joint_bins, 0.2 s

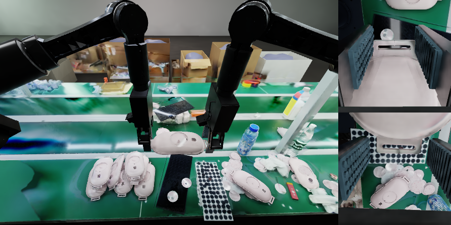R joints 28 72 -76 108 100 -32, 436 -130 362, 12 0 -99, 99 4 12, 51. L joints -27 89 -55 68 -105 32, 437 69 358, 1 0 -100, 100 0 1, 36. Torso joints 243. Base. Camera 107 0 736, 80 0 -61, 0 -100 1

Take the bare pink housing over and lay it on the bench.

137 133 140 134 135 123 162 128 128 128 128 128 128 61 128 128 128 128
